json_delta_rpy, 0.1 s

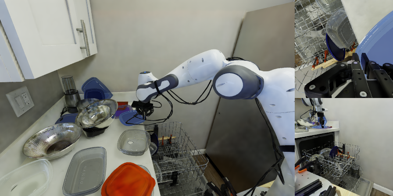R 639 343 41, 8 -2 -100, 49 87 2, 10. Camera -89 531 551, 87 -25 -42, -27 -96 1

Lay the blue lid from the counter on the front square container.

{"arm": {"position": {"x": -24.8, "y": 2.3, "z": 8.5}, "rotation": {"roll": -0.4, "pitch": 0.6, "yaw": 0.2}, "grip": 0.00}}
